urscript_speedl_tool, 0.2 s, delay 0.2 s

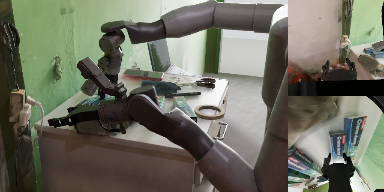R -123 550 1292, -10 96 28, -85 -22 47, 52. L -209 426 904, -85 30 44, 46 0 89, 72. Camera 572, 0 38 93, 100 0 0

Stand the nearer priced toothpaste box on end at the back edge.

speedl(in_tool([0.006, -0.004, 0.000, 0.04, -0.02, 0.03]), a=5) # right
rq_move(111) # right
speedl(in_tool([0.000, 0.000, 0.000, 0.00, 0.00, 0.00]), a=5) # left
rq_move(0) # left
